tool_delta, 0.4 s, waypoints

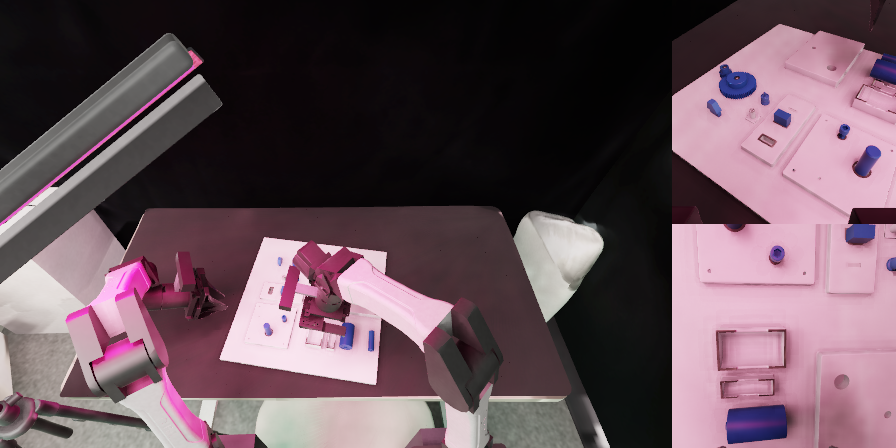R 6 782 378, -16 98 15, 17 -12 98, 73. L -296 806 428, 81 48 35, 40 0 -92, 28. Camera 882, -1 76 65, 100 1 0

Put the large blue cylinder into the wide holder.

R473478549514479498499 L500500500500500500500
